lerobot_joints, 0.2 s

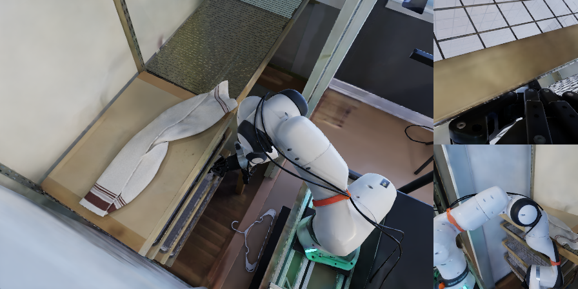R joints -21 66 -10 -115 119 109 -147, 506 -111 -344, 73 50 -46, -31 85 43, 0. Camera 247 318 920, 20 -40 -89, -89 -45 0
{"j1.pos": -20.9, "j2.pos": 65.9, "j3.pos": -10.4, "j4.pos": -114.8, "j5.pos": 118.8, "j6.pos": 109.0, "j7.pos": -146.9, "grip.pos": 0}

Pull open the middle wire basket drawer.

{"j1.pos": -20.7, "j2.pos": 65.2, "j3.pos": -12.2, "j4.pos": -120.3, "j5.pos": 117.8, "j6.pos": 109.1, "j7.pos": -149.2, "grip.pos": 0}
